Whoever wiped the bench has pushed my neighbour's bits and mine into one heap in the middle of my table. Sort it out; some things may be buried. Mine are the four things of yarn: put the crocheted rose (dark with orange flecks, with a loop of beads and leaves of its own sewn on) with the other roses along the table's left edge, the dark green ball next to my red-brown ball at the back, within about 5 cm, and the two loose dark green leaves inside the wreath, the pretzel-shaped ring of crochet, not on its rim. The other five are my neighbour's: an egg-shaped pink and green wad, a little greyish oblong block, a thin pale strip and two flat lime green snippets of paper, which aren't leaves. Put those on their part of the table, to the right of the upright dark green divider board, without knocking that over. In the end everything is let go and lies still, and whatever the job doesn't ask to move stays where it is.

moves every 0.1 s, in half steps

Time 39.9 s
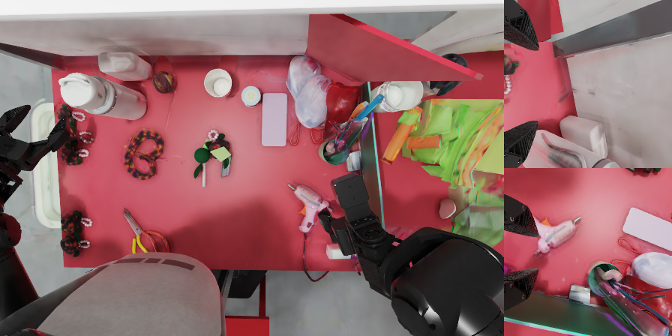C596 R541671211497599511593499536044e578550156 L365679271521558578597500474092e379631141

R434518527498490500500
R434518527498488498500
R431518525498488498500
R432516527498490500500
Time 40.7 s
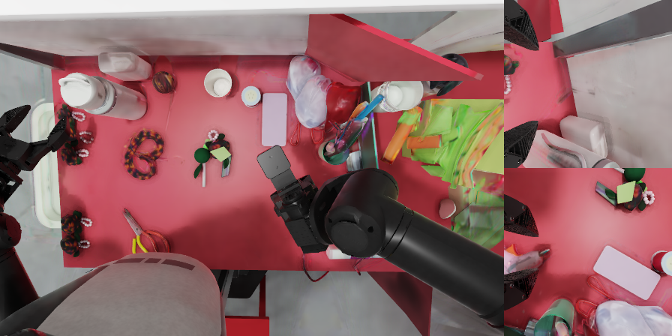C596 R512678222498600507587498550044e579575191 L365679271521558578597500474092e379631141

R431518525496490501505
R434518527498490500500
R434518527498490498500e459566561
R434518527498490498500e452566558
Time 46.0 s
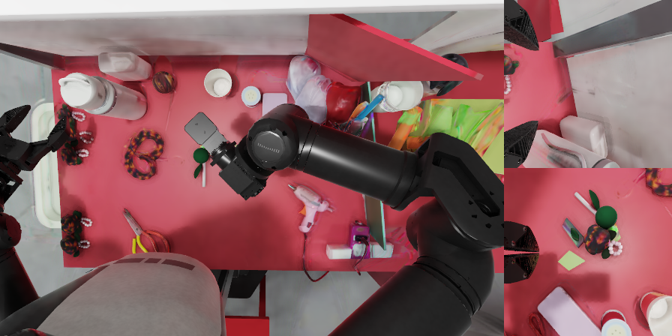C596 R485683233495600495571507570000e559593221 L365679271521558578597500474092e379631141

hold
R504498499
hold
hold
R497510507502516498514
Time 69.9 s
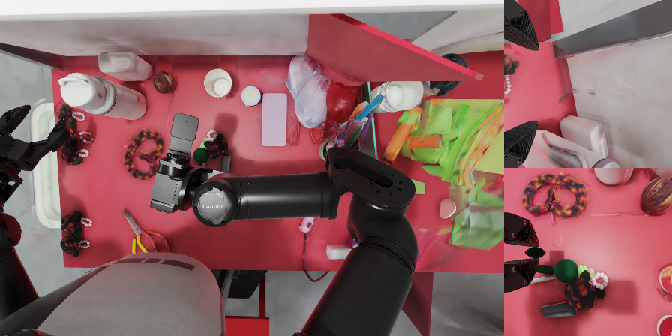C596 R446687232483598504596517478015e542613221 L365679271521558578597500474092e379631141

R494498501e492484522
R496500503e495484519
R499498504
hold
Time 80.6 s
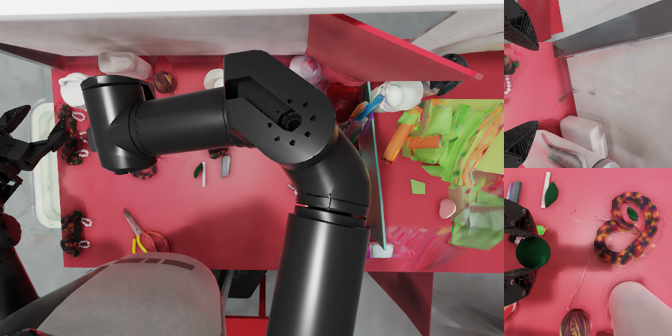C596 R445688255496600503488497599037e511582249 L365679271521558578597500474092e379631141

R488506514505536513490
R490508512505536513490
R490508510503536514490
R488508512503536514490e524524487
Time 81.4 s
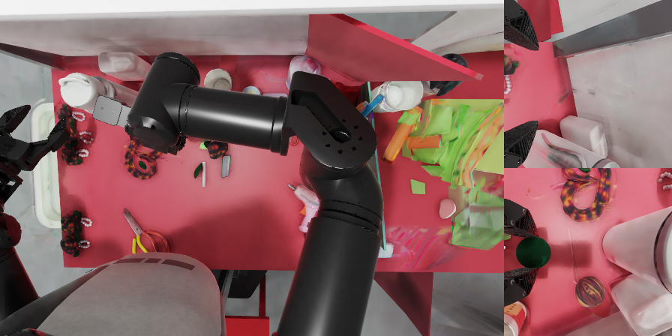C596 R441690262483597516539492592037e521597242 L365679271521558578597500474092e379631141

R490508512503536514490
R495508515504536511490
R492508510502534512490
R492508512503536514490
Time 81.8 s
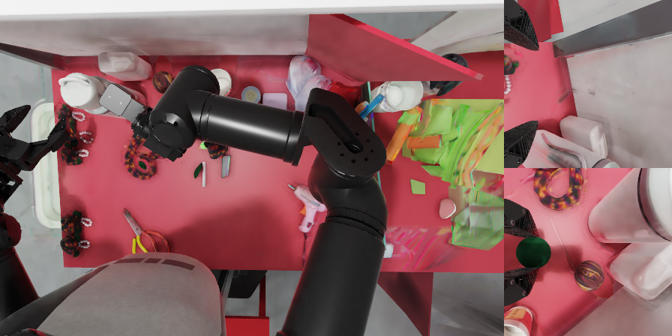C596 R439691265480595523560493580037e525603237 L365679271521558578597500474092e379631141

R492508512505536513490
R493510507504534511490
R491512506502534512490
R487532517502530510490e491546465
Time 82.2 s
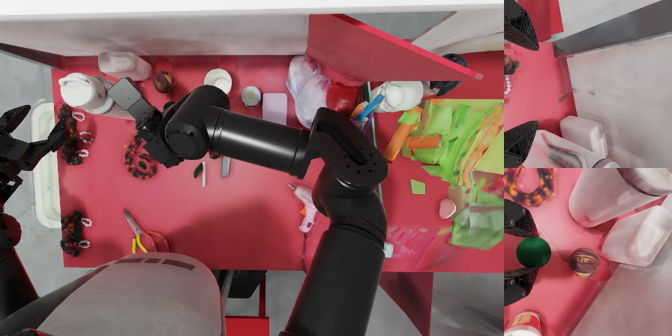C596 R437692269478592532579497562037e528610231 L365679271521558578597500474092e379631141

R483554528501524508490e476546468
R480558526501520508490
R488550521501510504490
R490546514
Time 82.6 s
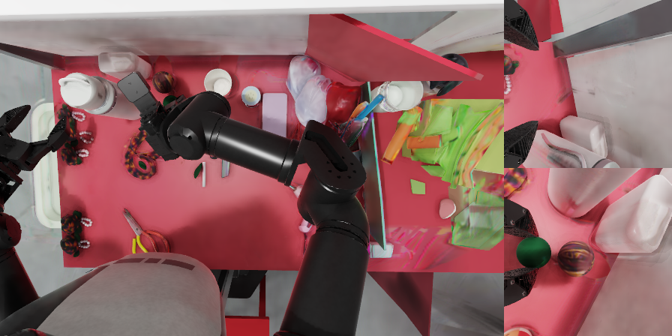C596 R434703275478590537586500551037e523617227 L365679271521558578597500474092e379631141

R496532511
R498518502
R498506500500500500521
R498504498500500500521
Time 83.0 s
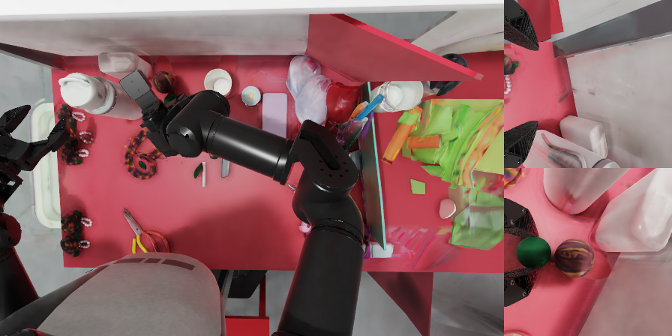C596 R433706276478590537586500551044e521617227 L365679271521558578597500474092e379631141

R500502498500500500519
R500502498500500500508
R500502500
R500502500
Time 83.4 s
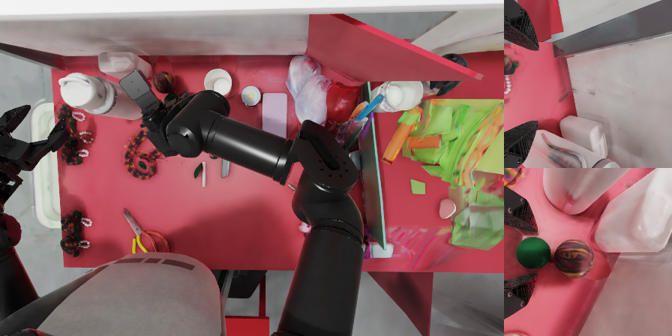C596 R433706276478590537586500551057e521617227 L365679271521558578597500474092e379631141

R502502500
R500502498
R510468480498502498500
R519432460496504499500
R517434448492510500492
R518454442487518498492
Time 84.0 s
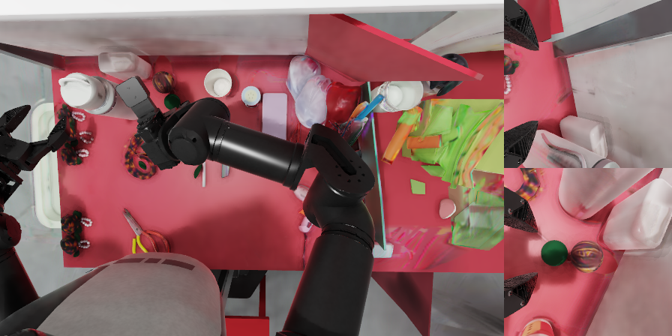C596 R436697269481592534588500547056e526617226 L365679271521558578597500474092e379631141

R516468436486520499493e514524467
R518478435486518499490e513526463
R522488431484520499491
R524492432483520497494
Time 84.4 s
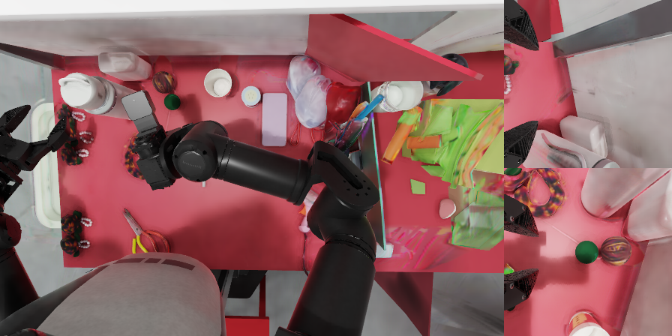C596 R442692254489596525595503532043e530622218 L365679271521558578597500474092e379631141

R524496430483518497490
R522500431485518497492
R524504430485520497494
R523504428483520497490e522504478
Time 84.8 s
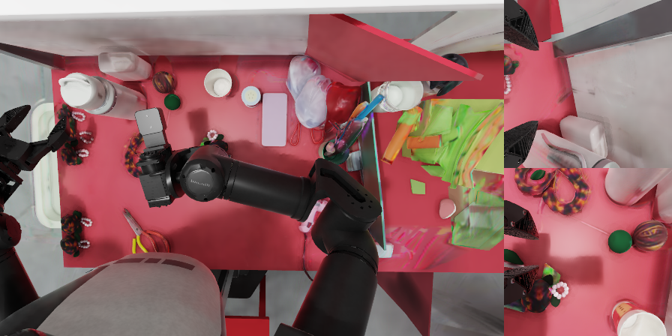C596 R446692240494599515598503517034e533625211 L365679271521558578597500474092e379631141

R525506428483518497492e531486500
R525504436487514496494
R517502460493508497500
R512502467493508497492
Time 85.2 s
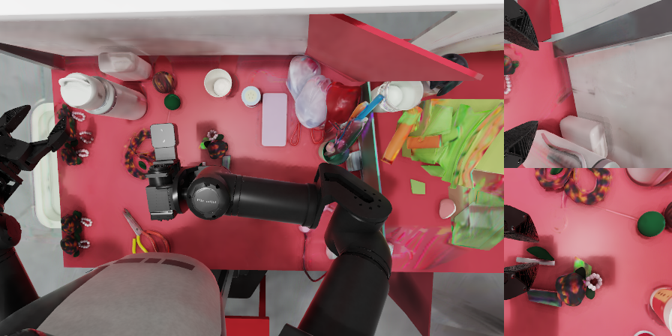C596 R450693229497600507600502507027e537623211 L365679271521558578597500474092e379631141

R514500467493508497492e513482516
R514500469493506497494
R510500476496506499500
R508500480496506499500
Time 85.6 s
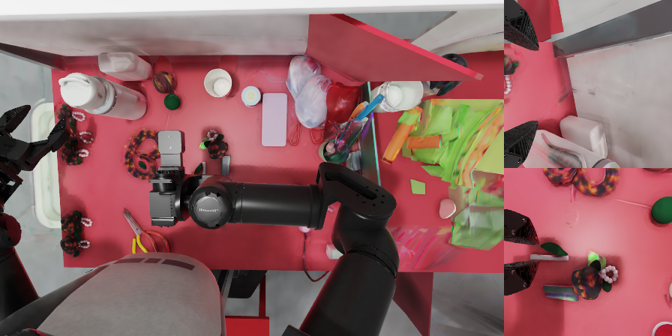C596 R452693223499600503600501501020e539621213 L365679271521558578597500474092e379631141

R507502482e507486515
R506500489498502498500e504484520
R506500491498502498500
R504500491
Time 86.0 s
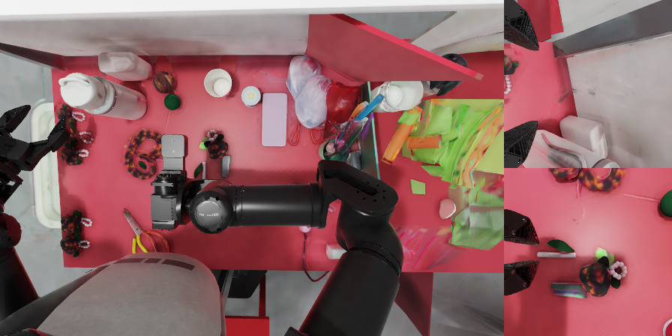C596 R453694221499600502600501499020e539619215 L365679271521558578597500474092e379631141

R504500491498502500500
R506500489498504498500e502482522
R505500493e500476533
hold
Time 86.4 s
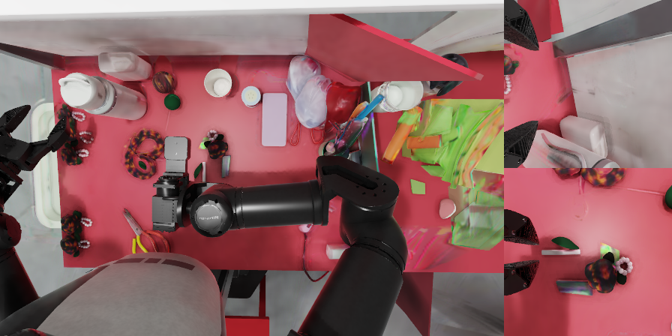C596 R454694219500600500600500497020e540617218 L365679271521558578597500474092e379631141

hold
hold
hold
R498522498
R498542498
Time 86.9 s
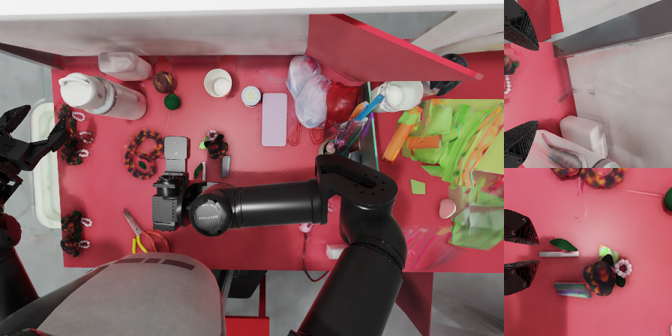C596 R453696219499600501600501497020e539617218 L365679271521558578597500474092e379631141

R503550495
R503540495e494496509
R504532497e493492516
R504524501
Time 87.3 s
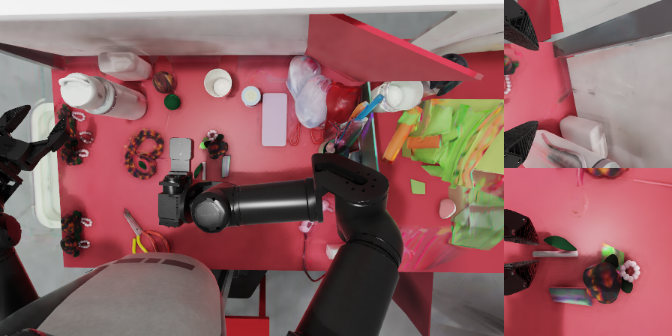C596 R453703218499600500600501497020e538617219 L365679271521558578597500474092e379631141

R504520501
R502518502
R502516500
R502514500e495490515
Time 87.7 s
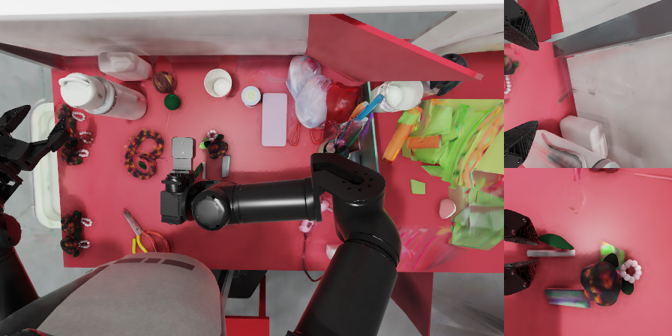C596 R454707219500600500600500497020e537617219 L365679271521558578597500474092e379631141

R502510498e493488520
R503510504
R502512502
R502508502
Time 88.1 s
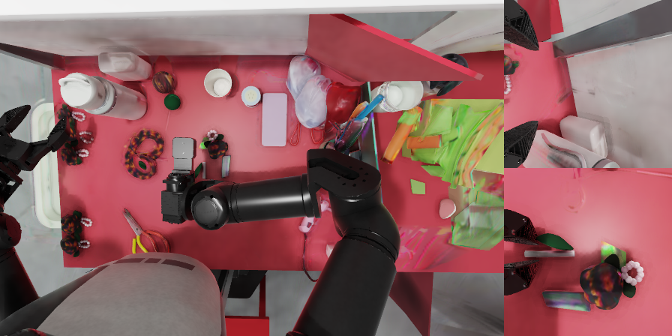C596 R454709219500600500600500497020e536616221 L365679271521558578597500474092e379631141

R502504500500500500479
R502504500500500500480e500494508
R506504499500500498487e500492508
R506504501500500498492
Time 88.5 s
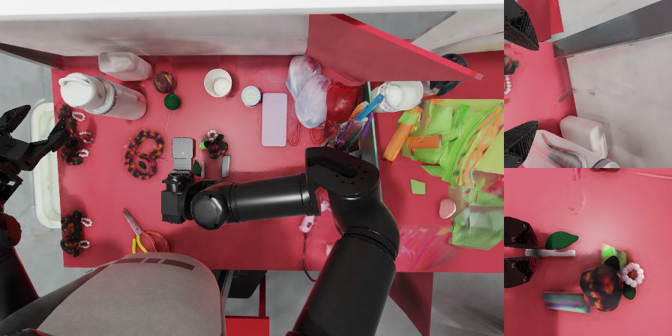C596 R453709219499600500600501497008e535616222 L365679271521558578597500474092e379631141

R506504501500500498492
R506504499500500498492
R506502499
R506502499
R506504499
R506504499
R504502499
R504502499
R504502499
R504502499
R504502499
R504502499
R504502499
R504502499
R504502499
R510492500
R514482499
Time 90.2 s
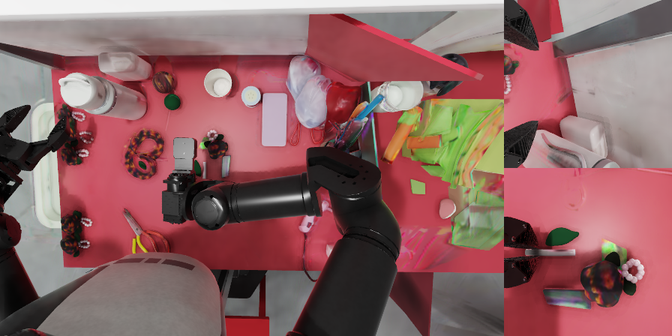C596 R455708218501600500600499497008e537615222 L365679271521558578597500474092e379631141

R513446502
R509416504
R536408509
R569416509
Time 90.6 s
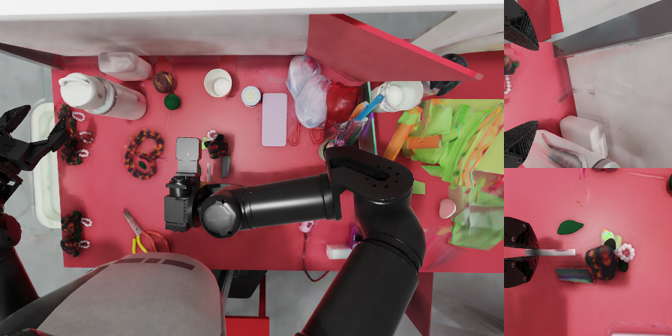C596 R460696218501600500600499497008e543610223 L365679271521558578597500474092e379631141

R585422508e593420485
R579422510e587414477
R544452508
R509482506
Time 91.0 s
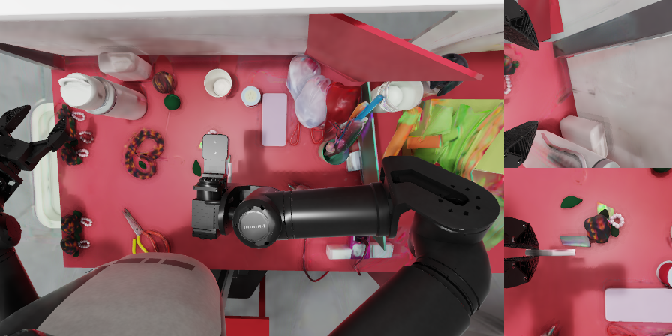C596 R476683220501600500600499497007e559596219 L365679271521558578597500474092e379631141

R494494499
R494494499
R494496499
R494496501
R496496501
R498498498
R498500500
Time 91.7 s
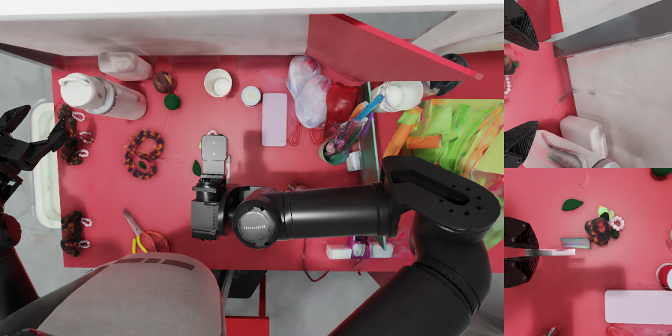C596 R475682220500600500600500497007e559596219 L365679271521558578597500474092e379631141

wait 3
R524484496
R549466491502498502493
R561458489 Le468488492
R539472493 Le459484489
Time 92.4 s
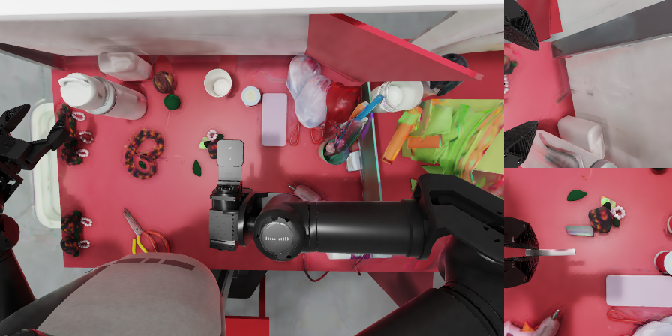C596 R484677218499600501600501498007e568588211 L365679271521558579597500475092e376630140

R539474493502498500493 L499504496
R553468490
R559464491504498499493 Le466484492
R561468491 Le456482492
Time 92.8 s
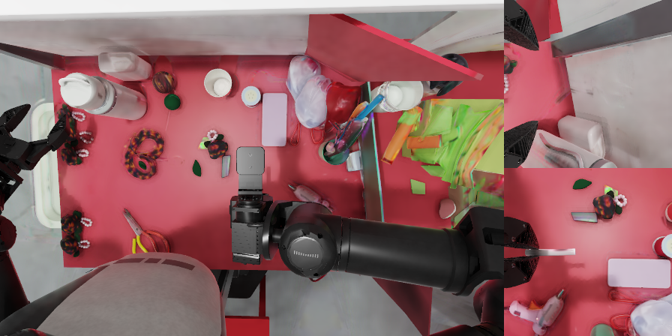C596 R494671215499600502600500501007e575580200 L365679271521558579597500474092e372629139

R565474490504498501493 L499504496
R564478492
R566482494504500499493 L508500490499510504500
R570488493 L515502481500520510500e440464483
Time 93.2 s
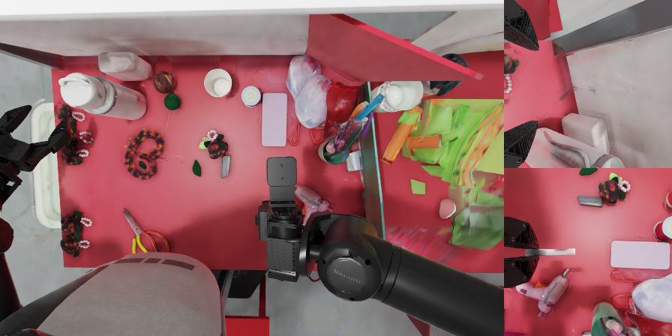C596 R505667213499600504600501503007e581571184 L366679270523559578596501471092e369627138

R570492493504500499493 L516502479500522512500e437460481
R572494493506500497493 L518508474498524513500
R574494492 L521506474498524513500
R570496493504500499493 L518506476498522513500
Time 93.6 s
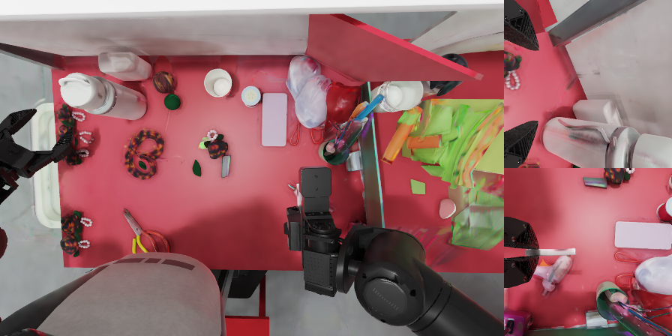C596 R519666210499600505600501504007e581562165 L369680266530561573589510456092e359621135

R572496495 L520502478498524513500
R575494490504500497493e480452439 L522500478498524513500
R574494492e480454449 L522502478500524512500
R575496486502498498493 L522502478500524512500
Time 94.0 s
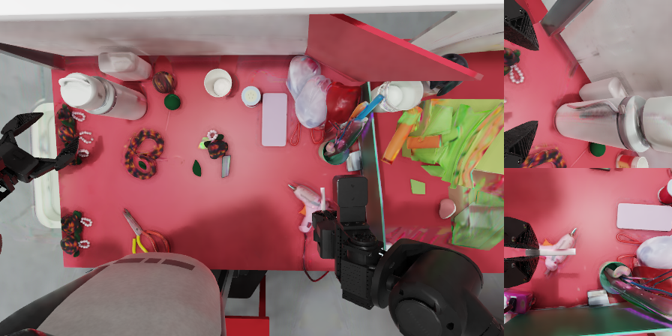C596 R534665207498600508600501506007e577553151 L373680261536565567577519440092e352615134

R577496488 L520504476498524513500
R574496492504500497493 L520502478500522510500
R572496493506498497493 L523500479500524510500
R573494488 L524502477498524511500
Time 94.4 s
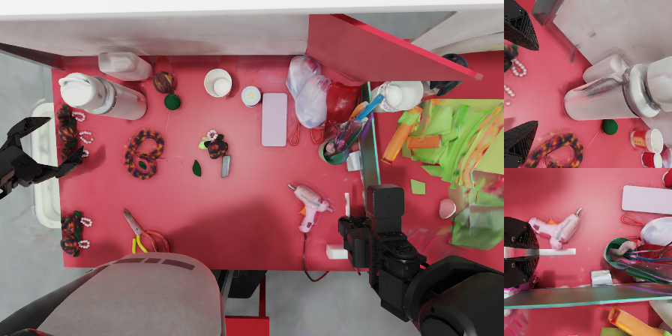C596 R548665204498600509600501508007e572549142 L376681256541569560564525427092e346610135

R571494489e478470472 L523500479500522510500
R574496492504500499493e480468479 L525500481500524510500
R575498486 L525502479500526512500
R572496484502500498493 L525500483500524510500
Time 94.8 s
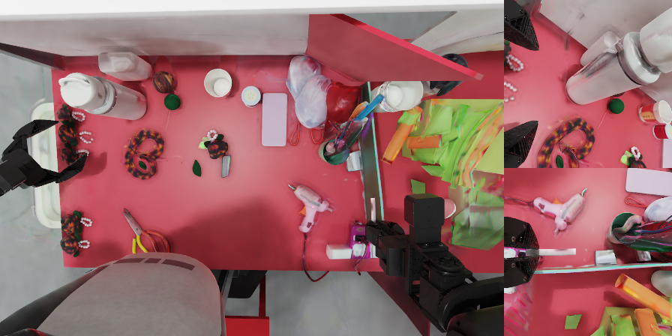C596 R562664202498599511600501509007e568544137 L380682252544573552548530418092e341606137

R571498487504498499493 L527500481500522510495
R573498488 L527498483500524510495
R570500485502500498493e492480500 L529500482500524508500
R568508485e497482505 L528500485500524510500
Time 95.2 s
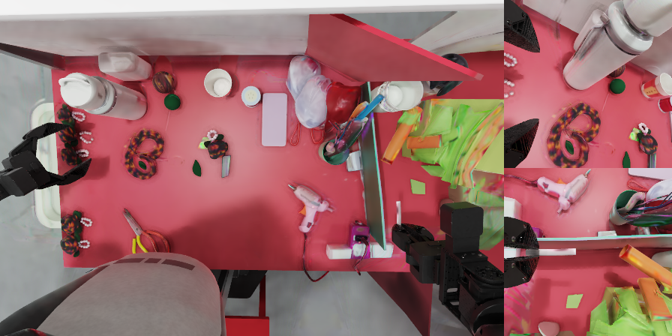C596 R576664201498599514599501511007e566542135 L384682249545578544531533411088e336602140

R571516477500498500493 L529500482500526510500
R565520480 L530500484500524510500
R553536480502500500493 L530502484500524510500
R541554480 L534500485500524510500
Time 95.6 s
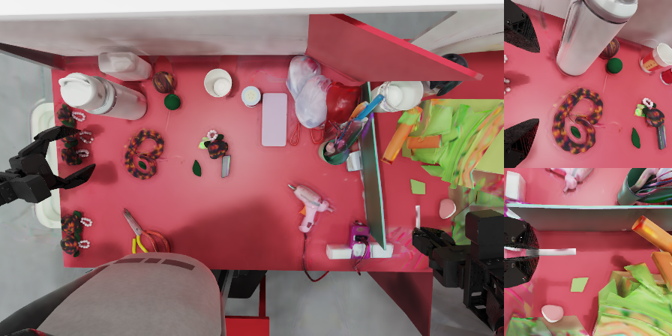C596 R588670197498599515599500513007e567543136 L388683245544582536512535407088e331599146

R532558478 L530498488500524508500
R523560481 L532498488500524508500
R519566484 L533498490500526510500
R515566483e524526530 L537498489500524510500
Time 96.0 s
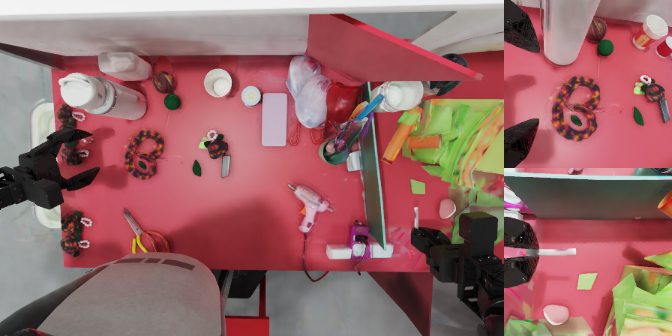C596 R593682194498599516599500512007e571549140 L393684243542586528493534406088e327597153

R515568483e523526534 L543500488500522510500
R516570479498498500493 L554502484500522508500
R514568479 L558502483499522506500
R509568494 L558502485499522506495
